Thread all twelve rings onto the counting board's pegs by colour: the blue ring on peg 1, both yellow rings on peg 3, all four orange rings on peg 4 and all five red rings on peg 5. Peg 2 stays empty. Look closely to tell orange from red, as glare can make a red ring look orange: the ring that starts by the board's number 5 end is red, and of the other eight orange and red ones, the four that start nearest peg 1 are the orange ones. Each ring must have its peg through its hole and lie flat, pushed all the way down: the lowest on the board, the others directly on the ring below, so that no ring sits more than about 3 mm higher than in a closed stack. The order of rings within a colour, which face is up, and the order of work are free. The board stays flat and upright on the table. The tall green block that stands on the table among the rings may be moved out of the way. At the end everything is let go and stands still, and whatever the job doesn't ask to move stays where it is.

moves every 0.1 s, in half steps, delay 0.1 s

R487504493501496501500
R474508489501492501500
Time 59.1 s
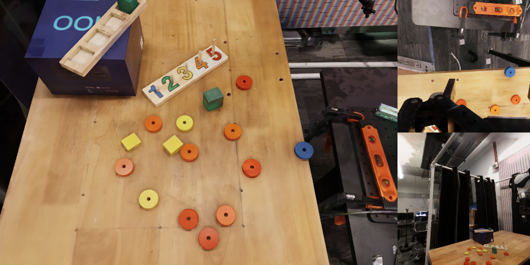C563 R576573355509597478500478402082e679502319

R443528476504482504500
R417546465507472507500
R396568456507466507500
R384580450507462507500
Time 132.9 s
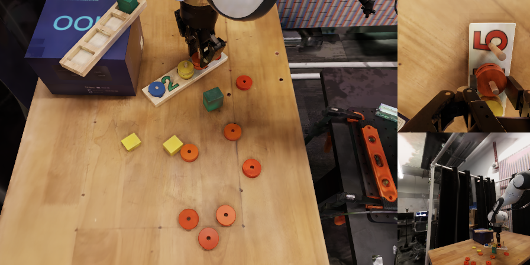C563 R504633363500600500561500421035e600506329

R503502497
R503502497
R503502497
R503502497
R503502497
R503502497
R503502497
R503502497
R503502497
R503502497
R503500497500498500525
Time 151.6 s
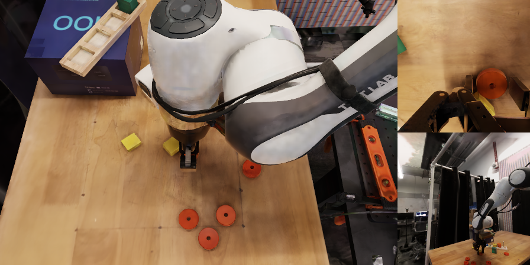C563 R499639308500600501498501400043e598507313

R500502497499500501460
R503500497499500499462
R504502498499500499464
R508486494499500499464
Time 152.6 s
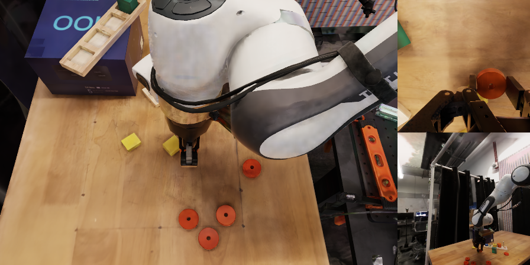C563 R499631308499600500503500400036e602505314

R538446619501452496490
R533464631501448496490
R530476631501448496490
R524482631500446494490
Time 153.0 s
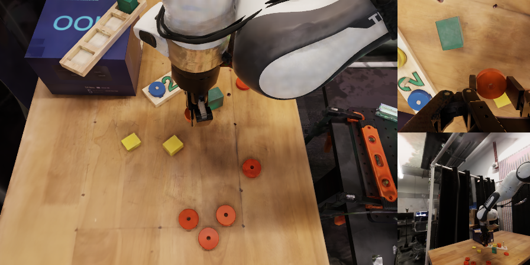C563 R502624325498600500525501403036e608501318

R523486632498446496490
R517486633498450496490
R513486631498452496490
R508488616496462496490
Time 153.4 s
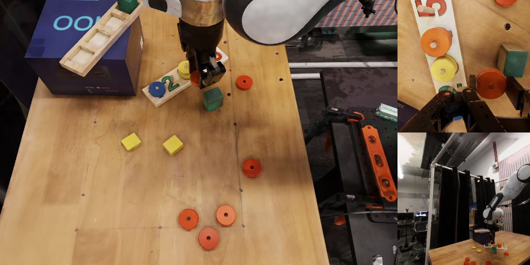C563 R505624346499600502549502413036e608501323

R504492600496468496490
R500496572496480496490
R497498552496486496490
R495496526496492496490
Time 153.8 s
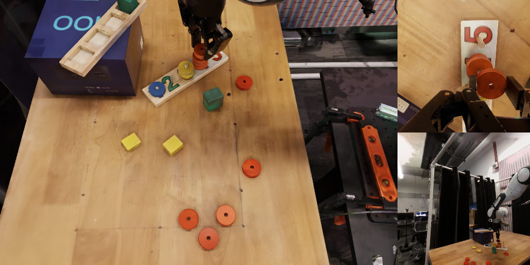C563 R506623361499600502561502421036e607502327

R496496510496494496490
R496494502496496496490
R497494500494498497490
R497492500
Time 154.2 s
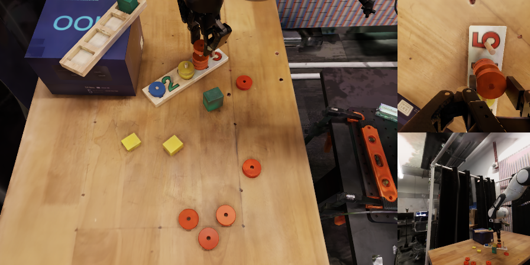C563 R506623364499600502562502422036e606503327

R497492500
R497494503
R499496504
hold
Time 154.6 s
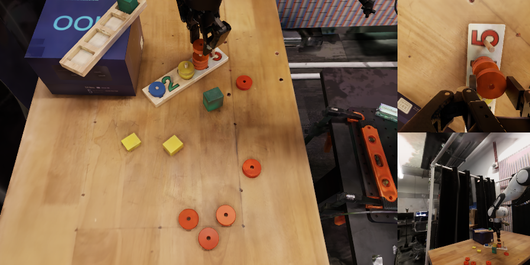C563 R506622363500600500563500422036e606503328

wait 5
R500502497
R500506494
R500508494
R500512494
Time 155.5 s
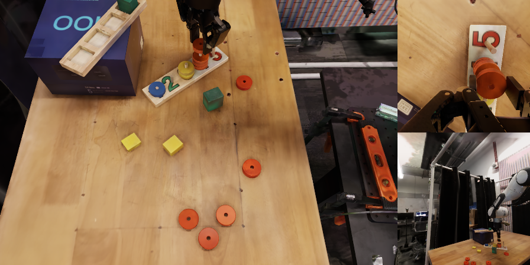C563 R506623364501600499563499422036e606503328

R500512494
R498512496
R498510496
R497508497
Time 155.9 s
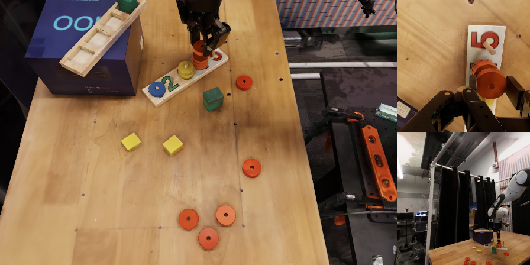C563 R506624363501600499563498422036e605503328

R497506497
R497506497
R496504499
R496504499
R496504499
R497506497
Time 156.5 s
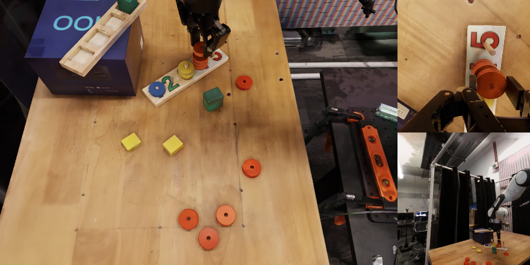C563 R506625363501600499563498422036e605504328

R500506497
R501504499
R503504500
hold
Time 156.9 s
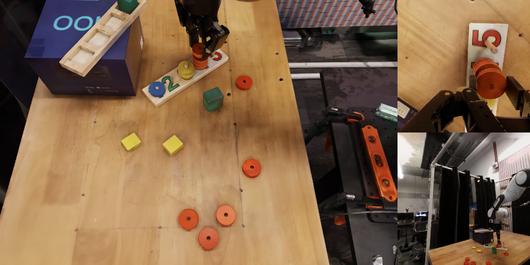C563 R505625363501600499563499422036e604504328

hold
hold
R503500500
hold
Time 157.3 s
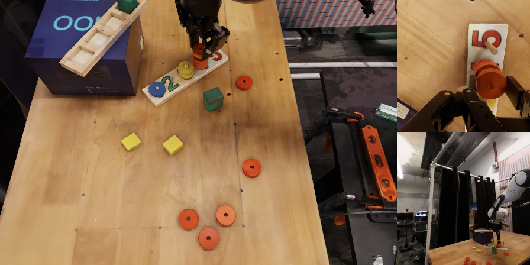C563 R505626363500600499563499422036e604504328

R501500499
hold
R501502499
R501504499
R500508500
R500512500
R499514501
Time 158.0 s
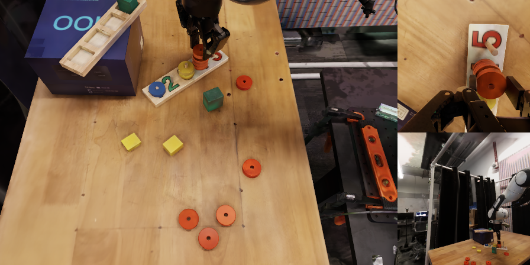C563 R506626363500600500563500422036e604504328

R499516501
R496514502
R496510502
R496508502
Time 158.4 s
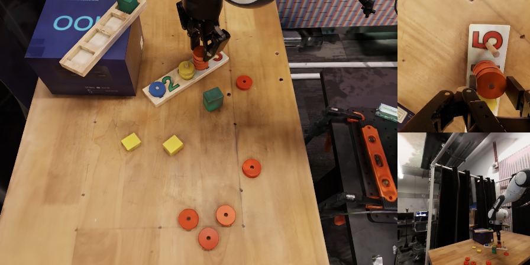C563 R506628363500600499563500422036e604504328

R496506502
R496504502
R496504502
R496502502
R496502502
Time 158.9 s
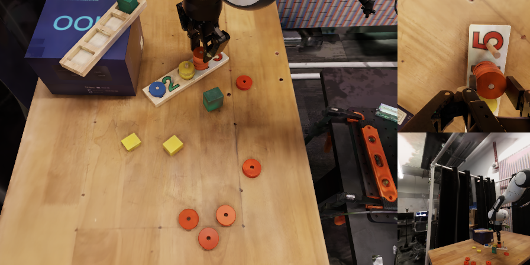C563 R506628363500600500563500422036e603504328

R496502502
R496502502
R496502502
hold
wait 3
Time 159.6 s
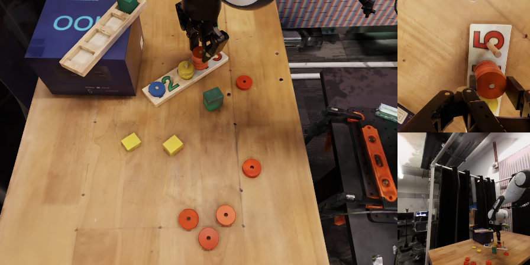C563 R505628363500600500563500422036e603505328

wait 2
R501500499501498499524
R503498500501498499524
R503496500501500499524
R503494500500500500517
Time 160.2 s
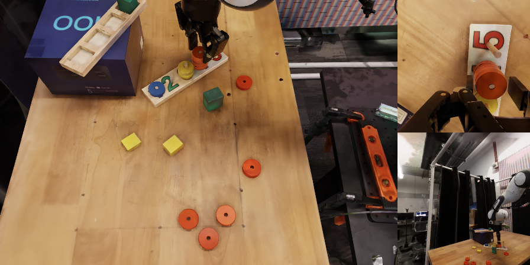C563 R505629363500600500563499422047e603505328

R500476500501500501508
R500460500
R518446492
R538438484499500501500
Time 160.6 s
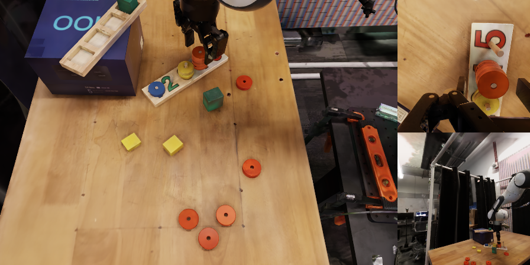C563 R504628364500600500563500422060e603505328

R580440466496500504500
R618446449494500506500
R643472437493500507500
R651496431492500512500
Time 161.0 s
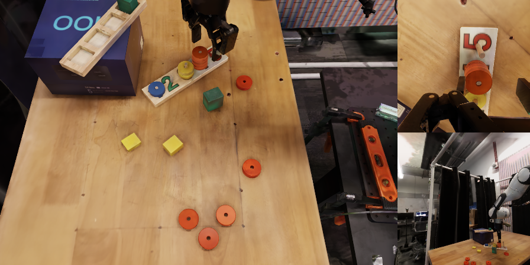C563 R511624361499600498563499422060e610501327

R630522439495500511500
R608542451496500510500
R573540464497500509500
R549534475499500507500
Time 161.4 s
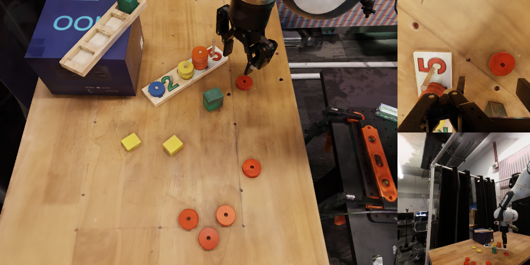C563 R526628354496600495563499422060e621497325

R528514482
R517500488
R510490490
R508488491
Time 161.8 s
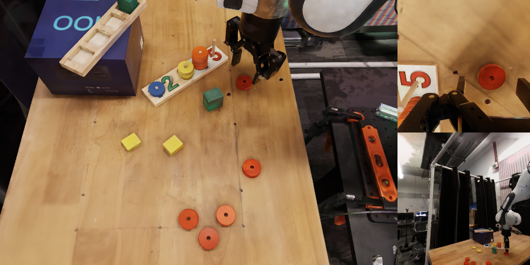C563 R530633353495600495563499422060e622497325

R510488490
R510488490
R510488490
R510488493
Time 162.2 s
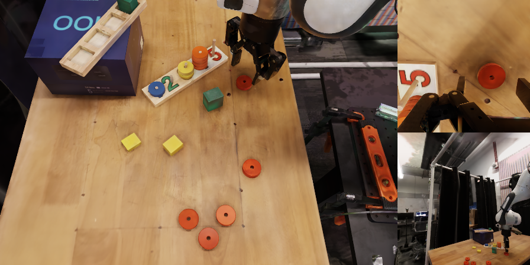C563 R530632352494600495563500422060e622496325

R507490496
R504494498
hold
hold
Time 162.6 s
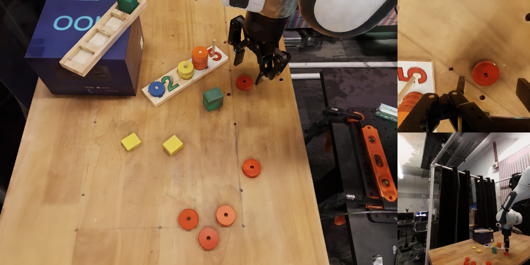C563 R531631351493600495563501422060e625496324

R499504504
R497504503
R497504503
R499504501
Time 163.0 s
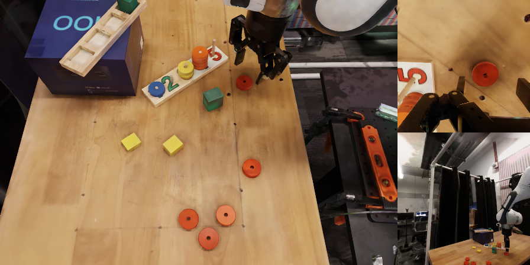C563 R532631351493600495563501422060e625496324

R497504500
R497504500
R497504503
R497504503
R497504503
R496502502
R496500502
R496500502
R496498502
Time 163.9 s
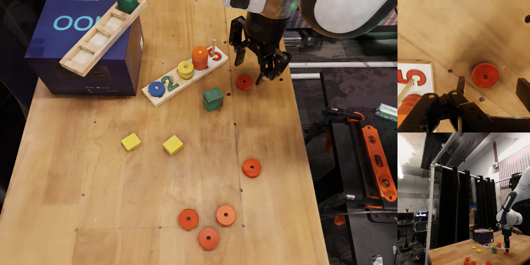C563 R532631351493600495563500422060e625496324

hold
hold
hold
hold
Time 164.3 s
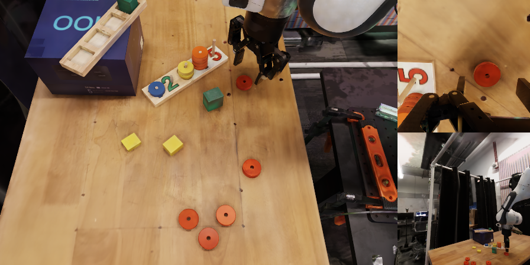C563 R531631352493600495563501422060e624496325

hold
R501508499
R499516499
R499524499
R496532499
R496534499
R497532497
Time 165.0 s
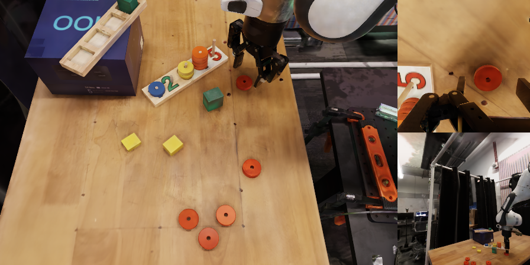C563 R531634352493600495562500422060e622496325

R497524497
R496518496
R496510496
R496504496
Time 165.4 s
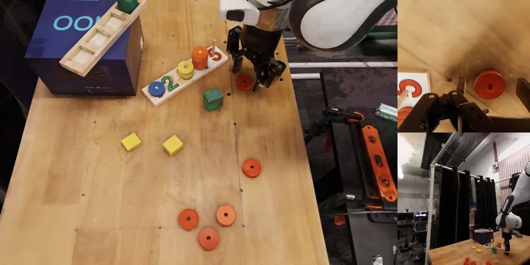C563 R531638352494600495562500422060e619497325

R497500497499498501492
R497500497499498501492
R499500499499500501488
R499500499500500500494
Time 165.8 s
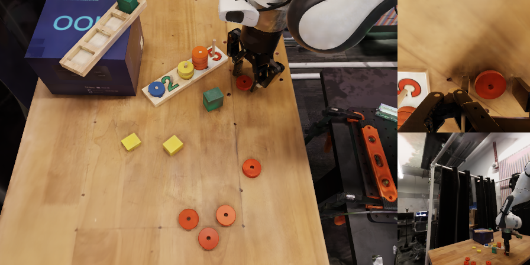C563 R531638351493600495563500422051e618498325

R500502500500500500491
hold
R500502503500500500460
R500502503500500500460
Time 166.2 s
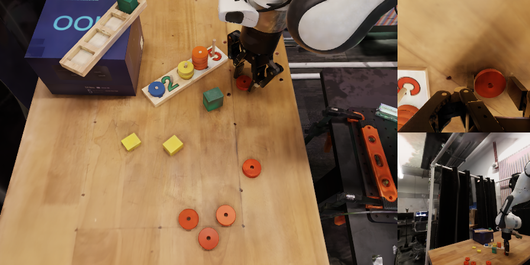C563 R530639351493600495563500422040e618498325

R500502503500500500462
R501502501500500500464
R502484504500500500464
R500466506500500500464
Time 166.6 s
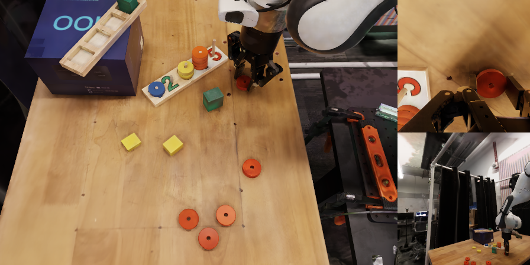C563 R530639351493600495563500422036e618498325

R486430523
R474398536
R459378558
R447374576
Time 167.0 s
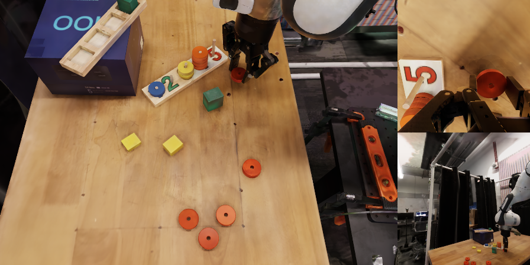C563 R526632354491599494562501422036e620497325

R445406583
R445444583503498491490
R459488566503498491490
R470520549504498490490
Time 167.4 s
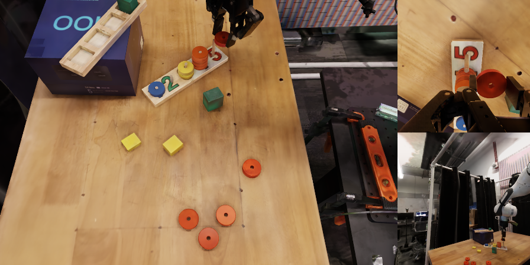C563 R516617365489599494562502422036e620497327

R487526529501498490490
R495518514501498490490
R500504508501500493490
R504494504
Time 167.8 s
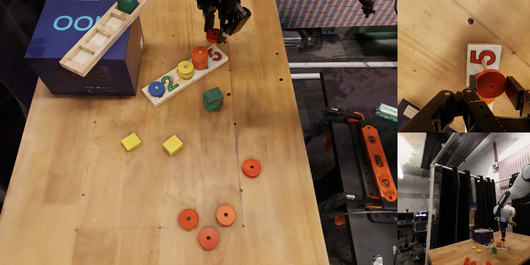C563 R513620369491599494562501422036e614499329

R507492504
R509492503
R509492503
R509494503
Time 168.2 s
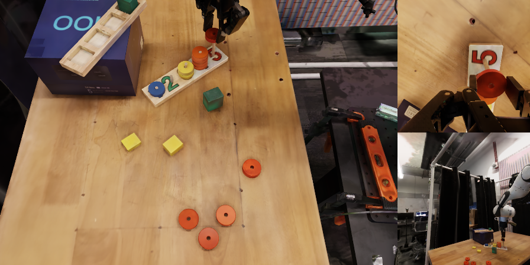C563 R513620370492600494562500422036e613500329

R507496501
R504498498
R503498497
R503498497
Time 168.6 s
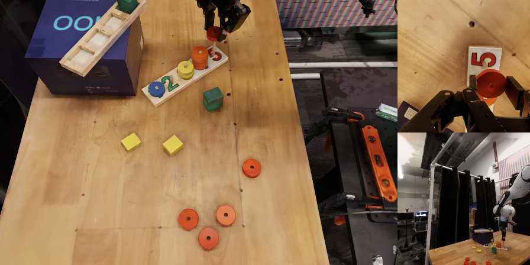C563 R513620370493600494563500422036e613500329

hold
hold
hold
hold
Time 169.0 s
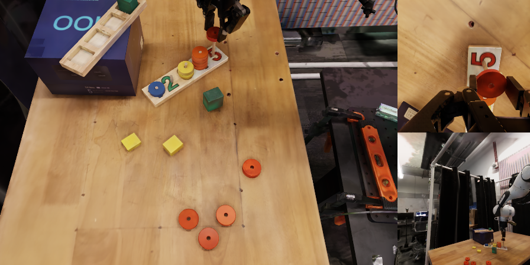C563 R513620370494600495562500422036e613500329

hold
hold
hold
hold
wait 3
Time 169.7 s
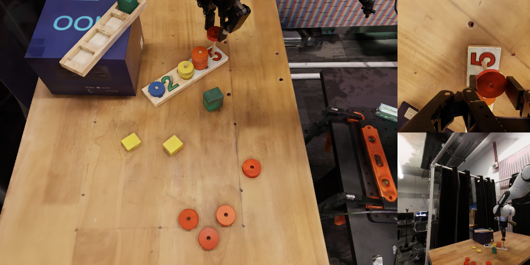C563 R514620370494600495562500422036e614500329

hold
R499502499
R499504499
R497508500
R496510499
R496512499
R494512500
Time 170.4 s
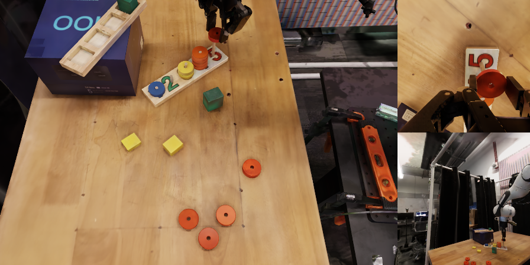C563 R514620369494600494562499422036e614500329

R493512502
R490510502
R489510503
R489510503
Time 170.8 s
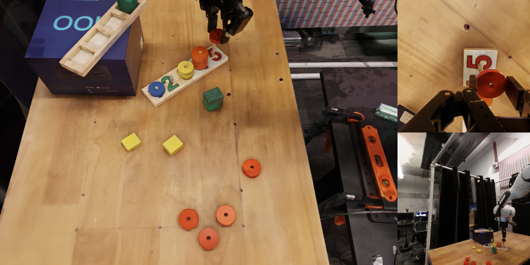C563 R515621369495600494562499422036e614500329

R489510503
R489510503
R490510502
R492510500
R494508500
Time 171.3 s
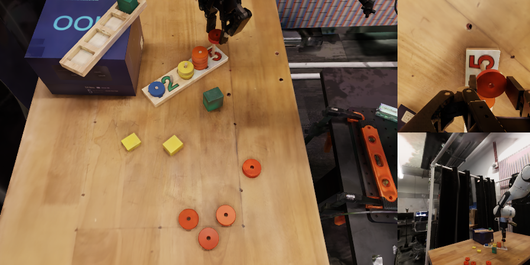C563 R514622370494600495562500422036e613500329

R496504499
hold
hold
R497498500
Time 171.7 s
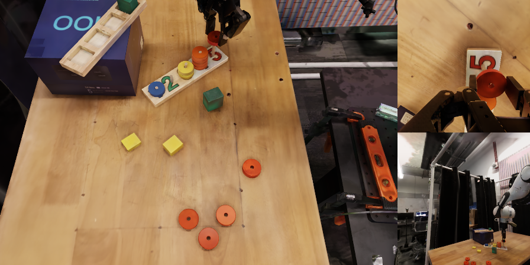C563 R514623370494600495562500422036e613500329

R497500500
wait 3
R497502500
R497504500
R499508501
R499514501
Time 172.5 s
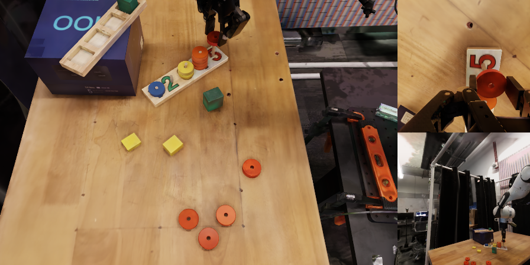C563 R514623369493600495562500421036e612500329

R499518501
R499520501
R499522501
R499518501
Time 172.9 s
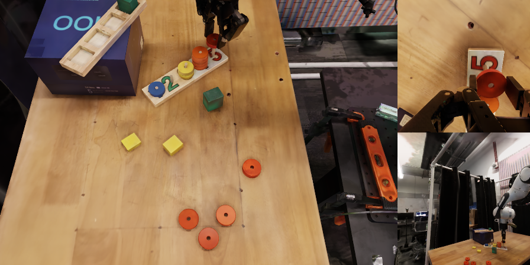C563 R513625370494600495562500421036e611501329

R500518503
R501518501
R501516501
R501516501
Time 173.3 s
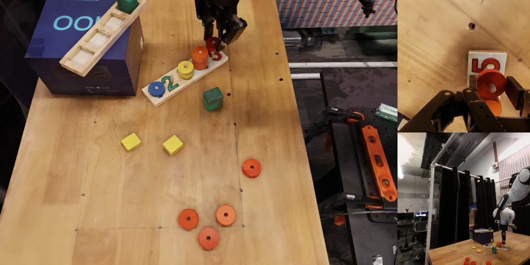C563 R513628370494600495562500421036e609502329

R503518500
R503516500
R503518500
R503518500
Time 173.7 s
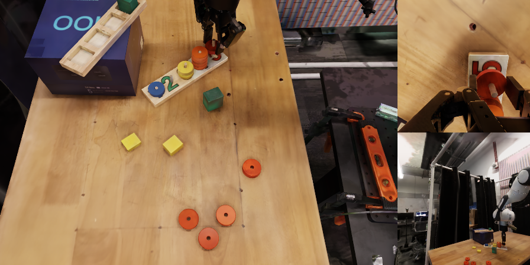C563 R513630370494600495562500421036e608502330

R504518501
R506518500
R506520500
R506516500
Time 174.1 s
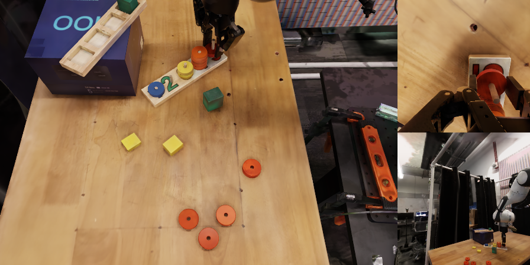C563 R513632370494600495562500421036e606503330

R506516500
R506514500
R506512500
R508512500
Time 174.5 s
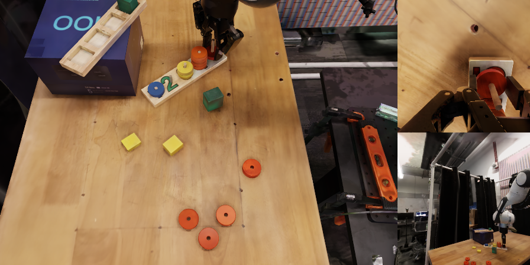C563 R512634370494600495562500421036e605504330

R508508500
R508506500
R507502498
R507502498
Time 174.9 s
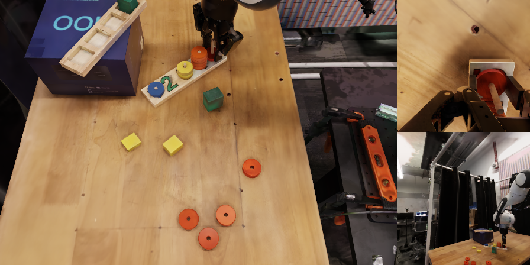C563 R512636370494600495562500421036e604504330

R507502498
R507502498
R507502498
R507502498
R507502498
R507502498
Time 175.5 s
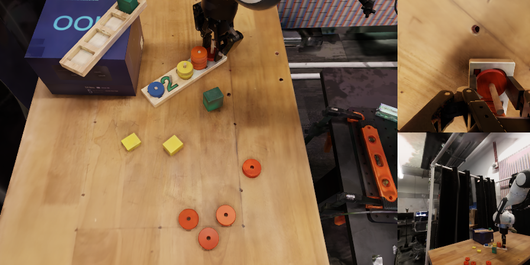C563 R512636370493600495562500422036e604504331

R507502498
R507502498
R507502498
R507502498
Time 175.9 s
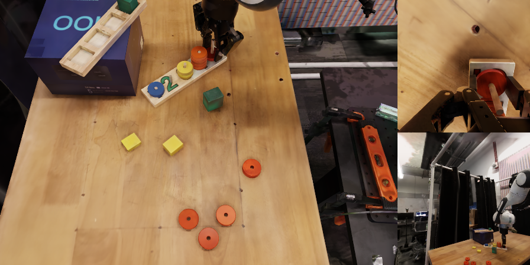C563 R512636370493600495562501422036e605504330

R507502498
R507502498
R504502498
R504502498
hold
